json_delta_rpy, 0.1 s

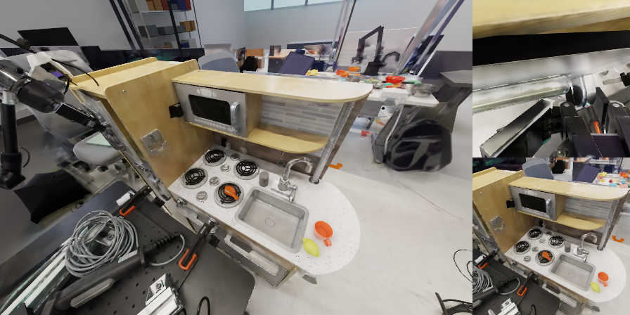R 389 303 347, 39 -53 -75, -30 -85 44, 26. Camera 291 -296 574, 58 44 -68, 55 -83 -7

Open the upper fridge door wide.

{"arm": {"position": {"x": -9.8, "y": 4.0, "z": 0.2}, "rotation": {"roll": 0.0, "pitch": 0.0, "yaw": -2.9}, "grip": 0.00}}
